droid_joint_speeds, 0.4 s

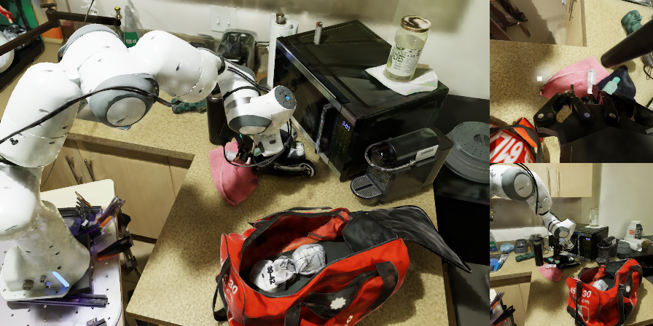R joints 0 36 16 -106 20 128 31, 554 233 125, -28 37 -89, 52 83 19, 48. Camera 319 -641 1059, 19 65 -73, 96 -28 0

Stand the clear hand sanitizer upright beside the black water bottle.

[0.06, 0.09, 0.03, 0.07, 0.06, 0.02, 0.09, 0.46]
